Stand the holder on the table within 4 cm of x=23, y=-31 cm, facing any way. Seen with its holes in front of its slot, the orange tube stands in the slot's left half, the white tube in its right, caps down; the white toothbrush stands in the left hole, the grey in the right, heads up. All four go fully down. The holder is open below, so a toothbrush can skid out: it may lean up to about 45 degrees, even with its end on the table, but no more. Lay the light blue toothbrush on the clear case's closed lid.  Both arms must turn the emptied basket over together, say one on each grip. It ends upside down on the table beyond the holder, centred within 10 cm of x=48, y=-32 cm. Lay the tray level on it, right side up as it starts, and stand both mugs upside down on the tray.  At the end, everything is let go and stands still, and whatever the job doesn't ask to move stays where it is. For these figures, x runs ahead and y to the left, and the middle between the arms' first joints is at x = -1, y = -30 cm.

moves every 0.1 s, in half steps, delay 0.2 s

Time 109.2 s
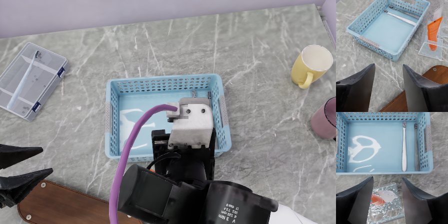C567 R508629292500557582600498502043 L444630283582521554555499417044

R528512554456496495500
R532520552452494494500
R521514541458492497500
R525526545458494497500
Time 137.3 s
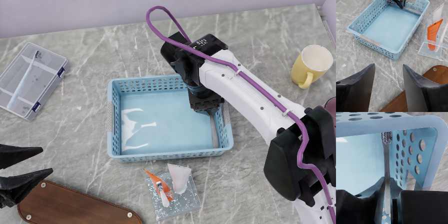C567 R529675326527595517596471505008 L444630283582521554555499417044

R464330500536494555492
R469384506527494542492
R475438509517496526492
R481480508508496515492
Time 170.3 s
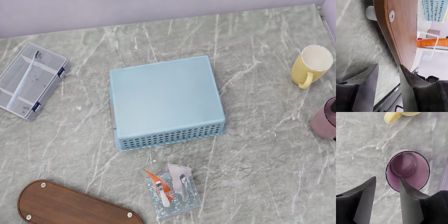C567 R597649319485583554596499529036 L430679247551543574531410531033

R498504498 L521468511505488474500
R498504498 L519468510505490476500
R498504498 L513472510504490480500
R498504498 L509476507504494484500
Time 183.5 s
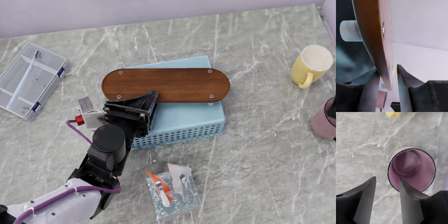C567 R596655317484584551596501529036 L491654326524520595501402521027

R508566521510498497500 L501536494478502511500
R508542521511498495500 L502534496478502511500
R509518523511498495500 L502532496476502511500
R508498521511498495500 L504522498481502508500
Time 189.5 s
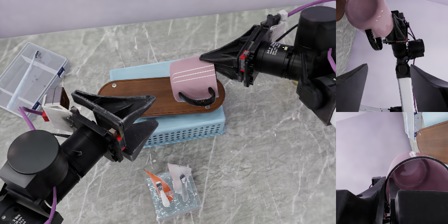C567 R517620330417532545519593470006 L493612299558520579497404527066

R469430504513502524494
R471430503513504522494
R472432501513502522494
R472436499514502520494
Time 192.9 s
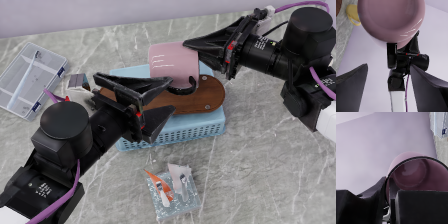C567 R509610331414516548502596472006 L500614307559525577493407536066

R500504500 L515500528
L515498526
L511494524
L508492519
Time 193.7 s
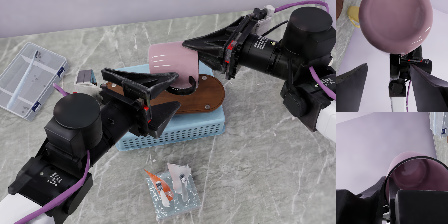C567 R509610331414516548503596472006 L503615310559527577493408537066

L503498508
hold
hold
hold
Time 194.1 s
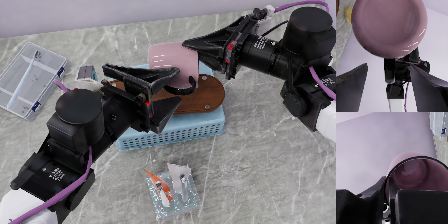C567 R509610331414516548503596472006 L503615312558526577492407537066

L500500500500502500460
L500500500500502500460
L500500500500502500460
L500502498500502502472
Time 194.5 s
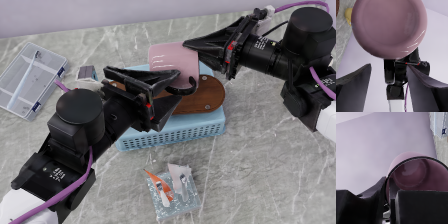C567 R509610331414516548503596472006 L503614312558526577492407536042

L500502498500500502476
L500502498498500502488
L498502500498500500488
L500502498498500500488
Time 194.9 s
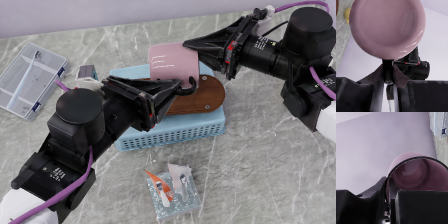C567 R509610331414516548503596473006 L503614312558525577493407536013

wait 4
R500502502500500500524
R500502500500500500524
R500502500500500500522
R500506500 L500488502
R500506500 L500488502
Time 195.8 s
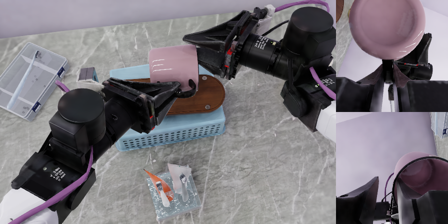C567 R508609331413515548502596473028 L503616312558528577493408539013

R500506500 L500488502506500499490
R500506500 L500488502
R500506500 L500488502
R500506500 L500488502
R526504499 L500488502
R553502498 L500488502
R573502497498500496500 L500488502
R589504497499502494500 L500490500
R589516499498502480500 L500498502510508513490
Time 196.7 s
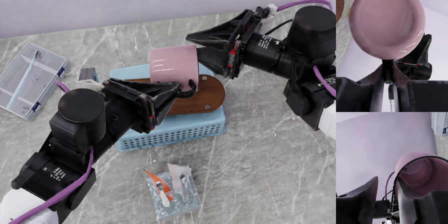C567 R511609331413515547502596473029 L503616312558528577493408539013

R583534500494500467500 L502506504517516526490
R576556507489500454500 L501514506522522537490
R573560517491502444500 L501514506525526543490
R574572521489502440500 L497512506527528546490
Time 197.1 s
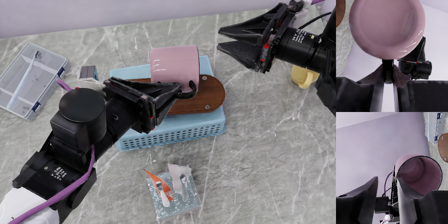C567 R526608334416519551507597475030 L504617312558529576500407536013

R578594525484504436500 L493510505526530548490
R583610526478508433500 L495510505526530550490
R588612523476510431500 L495514505526530550490
R590604519478508431506 L494520503524530549490
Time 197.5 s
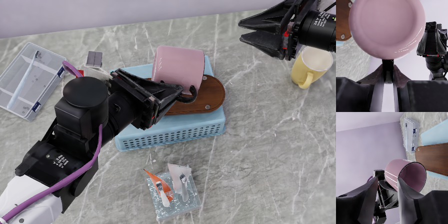C567 R536610340424536554529593479030 L504621313561533572523406524013

R591598517480508431506 L492524501524532551490
R595594517480508429505 L490524503522530551490
R597594516480508429500 L490522503522530551490
R599592514480508429500 L490520501522530549490
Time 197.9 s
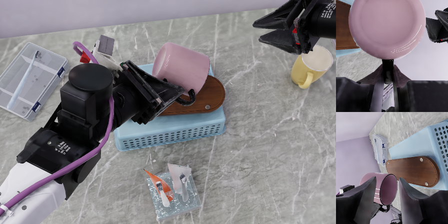C567 R548619346440557556553581474035 L505624315562539569546412509013

R601590512480510431500 L490520501524532549490
R603588510480510431500 L492522499522532551490
R605582513482510431500 L494524499522532551490
R605578513482510429500 L494524497522530551490
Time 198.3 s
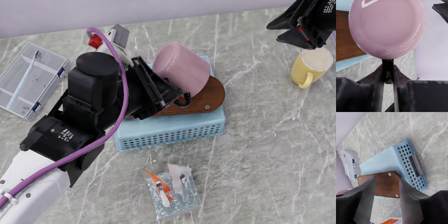C567 R560627352461572557572562470035 L504627316560545565565424493013

R607576513482510429500 L492524497522530551490
R609574513482510429500 L494524497522530553490
R609572513482510429500 L496522498524530553490
R611570513482512429500 L494522499524530553490
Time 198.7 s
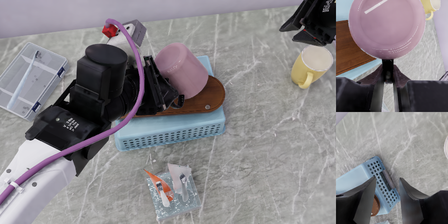C567 R572635358485580558585540466035 L503631317558552563578442476013

R607562513484512432500 L492522497522528549490
R586546506487510444500 L490516499516520538490
R563528499489506460500 L490516499515520540490
R543512495491504473500 L492514501517522542490
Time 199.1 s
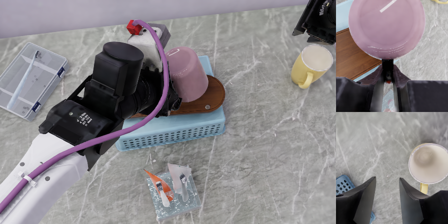C567 R584643362510583554591515461035 L503635318554558561584464460013

R531504494494504481500 L494516501521524545490
R523508493494504485500 L494520501521526547490
R521512490492504487500 L492528499516520538490
R520514488491504489500 L490530499511514529490
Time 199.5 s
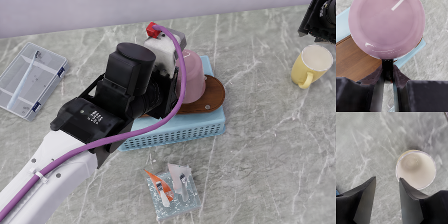C567 R588644363518582554592506460035 L503637319549561562585483449013

R516512488491502491500 L490526499506508521490
R510512487491502493500 L490524499503504512490
R505510489492500497500 L493528495501504508490
R503506490 L495534493499502506490
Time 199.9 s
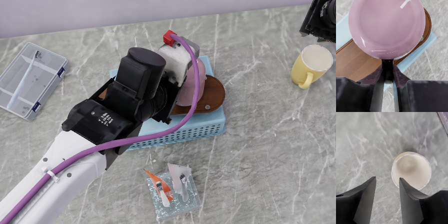C567 R590645363522582553591502459035 L503640319546564562582496443013

R501504492 L495538493497502506490
R498500496 L497536494
L498526496
L498522496
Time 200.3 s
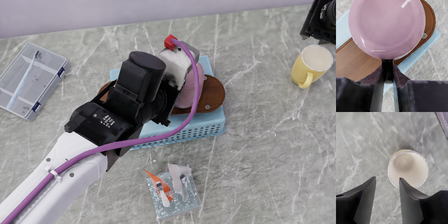C567 R590646362523583551591499459035 L502643319545564562581498442013

L499518494
L497516494
L497516494
L497518492
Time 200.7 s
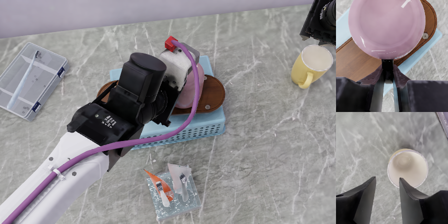C567 R590646361523583550591499459035 L502644319545564562581498442013

L497514492
L499510494
L497508494
L497506494
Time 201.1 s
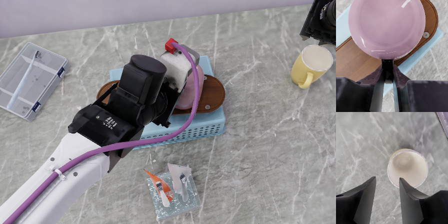C567 R590646361523583550591499459035 L502645319545564562581499442013

L497506494
L497506494
L497506494
L497506494
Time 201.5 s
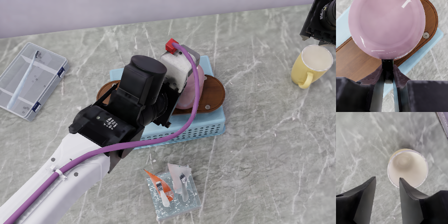C567 R590646361523583550591499459035 L502645319545564562581499442013

L497506494
L497506494
L497506494
L497506494
L497506494
L497506494
L497506494
L497506494
L497506494
L497506494
L497506496
L497504496
R500526500 L497504496498500502526
R500554500 L497504496498500502526
R500576498 L497504496498500502524
R500576502
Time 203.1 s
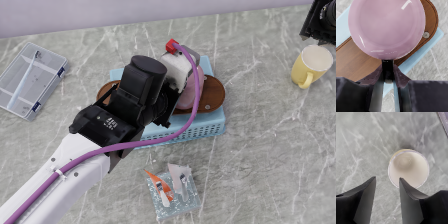C567 R590648361523583550591499459035 L502646319545565561581499442025

R501560512508498499500 L493478491
R500550518512498499500 L483462478
R500528518512498499500 L474448465504498497500
R500510514510500499500 L470434462505498493500
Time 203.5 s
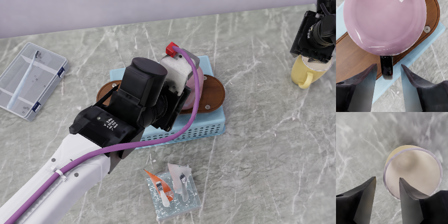C567 R590662359523586546591498459035 L501647317544567560581499441038

R500492514510500499500 L475436471500492484500
R501492508506500499500 L481448476493488475500
R502494502 L490464483484482466500
R500496500 L490474487477478457500
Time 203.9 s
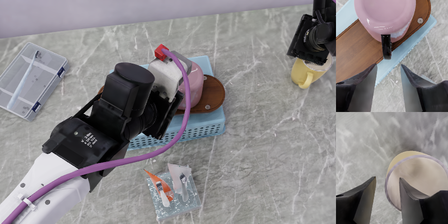C567 R590665361523584550591499459035 L498638311546564562581499442038

R500496498 L491472493476474451500
R502496498 L493464493476474447500
R500496498 L499456494477474443500
R502494500 L504446498481474441500
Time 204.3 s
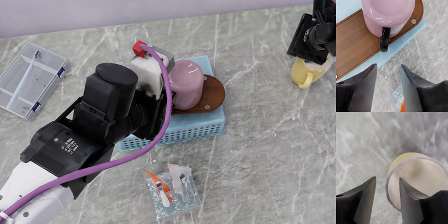C567 R590665362523584550591499459035 L496635308549562561585481450038

R502494500502500500464 L506442501481474439528
R502496500502500500464 L506442503483474440528
R502468498500500500477 L504442502483474440520
R500442500500500500494 L503442504483474440500
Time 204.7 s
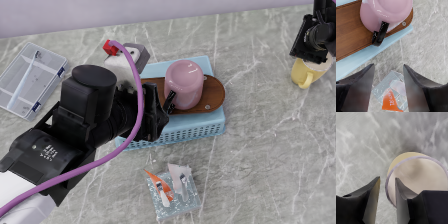C567 R590665361523583551591500460015 L495631305555558560584458464055

R500442500500500500494 L505448509490480452500
R498414504503500504494 L505448511492480453500
R493398507505500507494 L503448510490480452500
R493406505505500507494 L501456510493482459500
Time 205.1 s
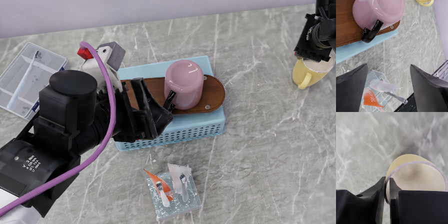C567 R590662360523584549592498460006 L495626303559552562576439478066

R488398503506498515494 L499450512493482459500
R481406492503498525494 L501448512493482457500
R476408485499498528494 L499452510493484459500
R469400488504498535494 L497452510491482457500
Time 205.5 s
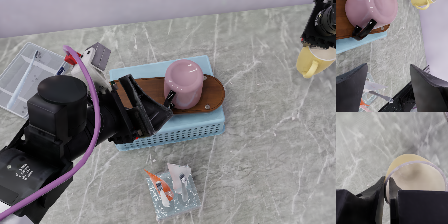C567 R589650361519584551592502461006 L495623302561547564567427489066

R463404486505496539494 L497448510491482457500
R462428483501496538494 L497450510493482459500
R458430481505494541494 L495446509491480455500
R456424485511494542494 L495446509492480453500
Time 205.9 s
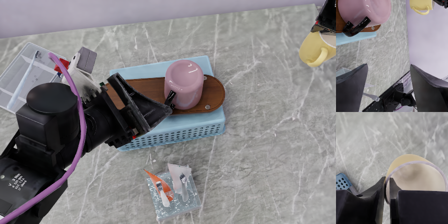C567 R586634360507583555591516463006 L495620301562541566556417499066

R459436491512494538494 L493450511493482459500
R455414489517492540494 L493448511493480457500
R451386488525492543494 L493444511491478455500
R457384491527492540494 L492452513493480459500
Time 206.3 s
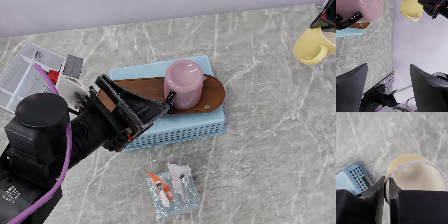C567 R583629358494583555588530464006 L495616300563536569542410509066

R447374488529490544494 L490448513491478457500
R437372484526488550494 L490446513489476454500
R422384482519486557494 L489446509486472448500
R410392479515484562494 L489440507486470446500
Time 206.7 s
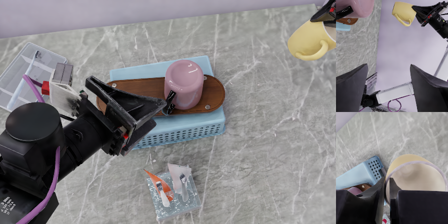C567 R578620356481578559583545468006 L494612299563530571526405518066

R401410470502484563494 L493448509493478457500
R393422465494484564494 L496458514498484469500
R388436460487486561494 L500470518502490480500
R382448456480486562494 L500480516502494486500
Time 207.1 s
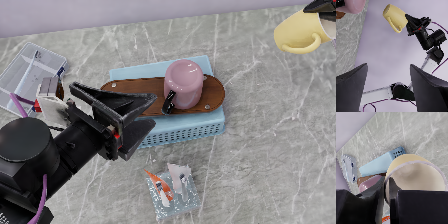C567 R570612353462570560572563471006 L493607298560525576505404527066

R371454448484484565494 L500482514503496490500
R368456446492482568494 L501484512505496493500
R396448461503486555494 L501488512505496495500
R400432474515488556494 L501492510
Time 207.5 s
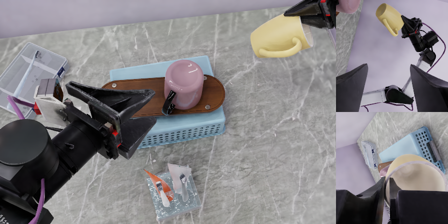C567 R557612348446567551557574464006 L492606298559522578500404528066

R399424482521488561494 L501500508
R413436483518488553494 L503504504
R402436478515486556494 L502508502
R396430477517484558494 L502506500
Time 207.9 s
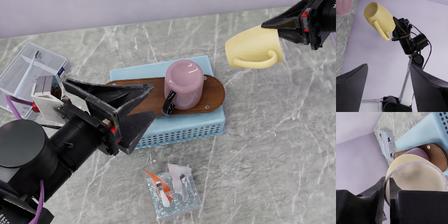C567 R546613342434556551542583463006 L492603300558519579497403525066

R414436478516486552494
R407430471514484550494
R407422473519484547494
R407426469517486544494
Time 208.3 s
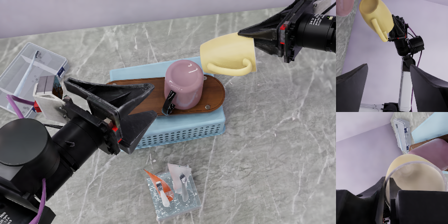C567 R535613339425543551526589464006 L492604300558519579497403526066

R410430465516486538494
R423434469514488532494
R438436476515490526494
R452440484513494522494
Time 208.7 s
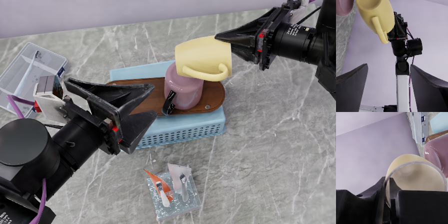C567 R523611335419531549514593466006 L493604300558519579497403526066

R459446487514496520494
R465452488512496518494
R467454488510496515494
R469454488510496515494
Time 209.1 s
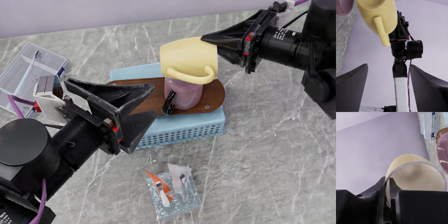C567 R517609333416525549509594468006 L493604300558519579497403526066

R469452488512494514494
R467454486510494513494
R473454489510494513494
R479456489510494513494
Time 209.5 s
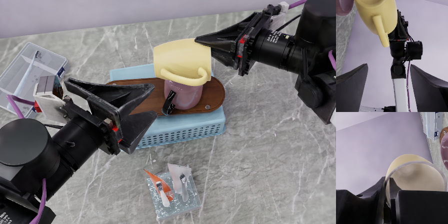C567 R514609332416523549507594468006 L493604300558519579497403526066

R483458492511496511494
R487458492511496511494
R487458492511496511494
R485456492511494511494
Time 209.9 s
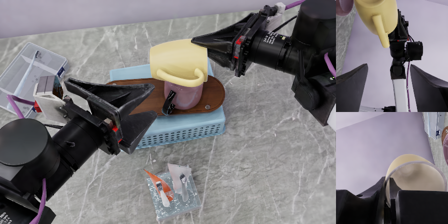C567 R513609332416523549507594468006 L493604300558519579497403526066

R487458490511494509494
R489466493509494507494
R495474495507496505494
R496482498505496505494
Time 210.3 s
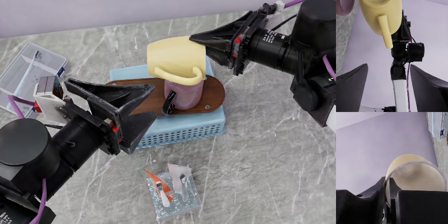C567 R511607332415519549504595470006 L493604300558520579498403526066

R498488498
R498492500
R500496500
hold
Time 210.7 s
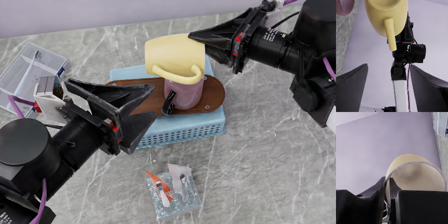C567 R511604331414516548502596472006 L493604300558520579498403526066

hold
hold
hold
hold
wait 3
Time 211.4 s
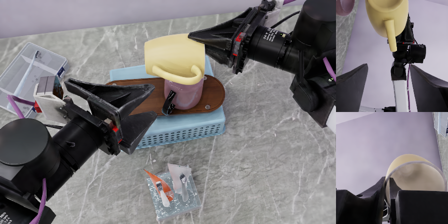C567 R510604331414516548502596473006 L493604300558520579498403526066

hold
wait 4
L511498524489504495500
L523496543479506489500
L523494543479506489500
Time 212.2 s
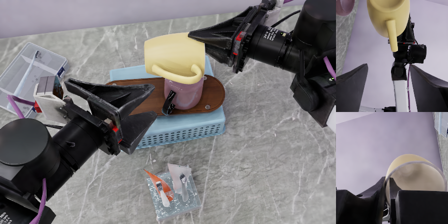C567 R510603331414515548502596473006 L493605300558520579498404527066

L527488540483506488500
L523482529489506489500
L524476531491504489500
L519478524495504489500
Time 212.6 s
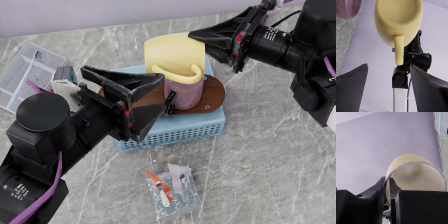C567 R510603331414515548502596473006 L497608306560527575498407536066

L518482518497502492500
L516480514499502492500
L516476516501502492500
L516474518501502492500
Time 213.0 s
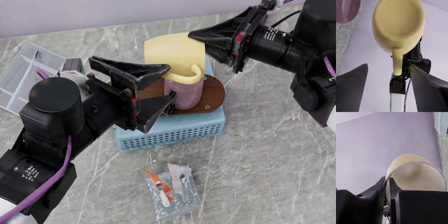C567 R510603331414515548502596473006 L499609311560529574497408539066

L516476516503502492500
L518474516503502492500
L518474514503502492500
L515468512505500491500
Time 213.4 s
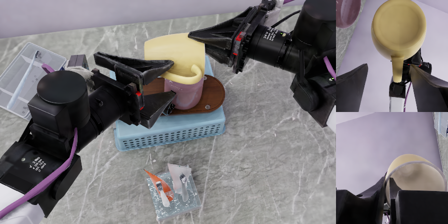C567 R510604331414516548502596473006 L500610313560530574497408540066

L509466509505500491500
L505464507505500491500
L503464506507500491500
L503464506507500491500
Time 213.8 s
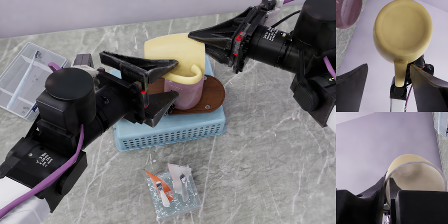C567 R510604331414516548502596473006 L502611314561531573497409541066

L503464506507500491500
L503466506507500493500
L503472504505500495500
L502486502
